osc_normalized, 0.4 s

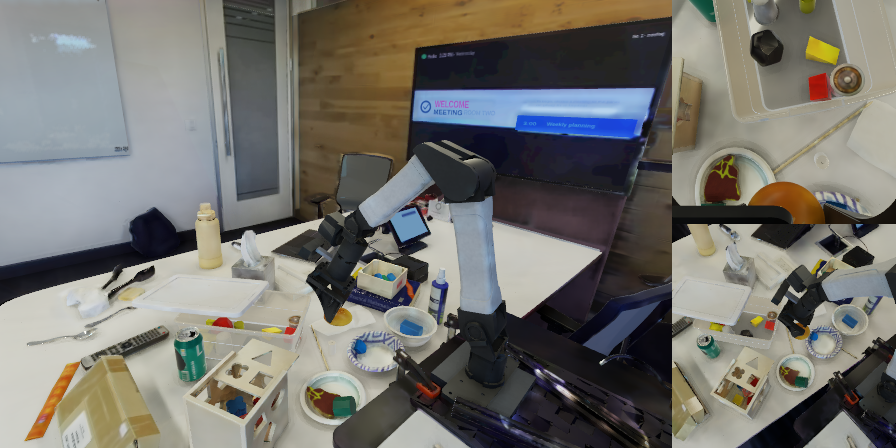R 347 60 163, 32 29 -90, 46 -88 -12, 65. Camera -168 566 649, 68 -66 -33, -69 -73 3

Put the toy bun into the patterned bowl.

[-0.413, -0.353, -0.141, 0.036, 0.004, -0.325, -0.45]
